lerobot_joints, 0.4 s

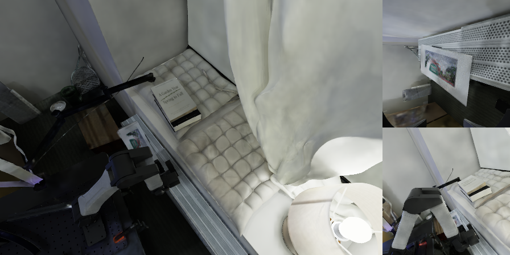R joints -3 138 47 4 -56 -5, 244 128 -108, 7 83 -56, 11 -56 -82, 56. Camera 297 -271 891, 24 43 -87, 88 -48 0
{"j1.pos": -2.7, "j2.pos": 138.1, "j3.pos": 47.2, "j4.pos": 3.9, "j5.pos": -56.0, "j6.pos": -5.2, "grip.pos": 76}

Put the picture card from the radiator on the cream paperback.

{"j1.pos": -1.5, "j2.pos": 148.1, "j3.pos": 44.7, "j4.pos": 24.8, "j5.pos": -59.5, "j6.pos": 1.3, "grip.pos": 75}
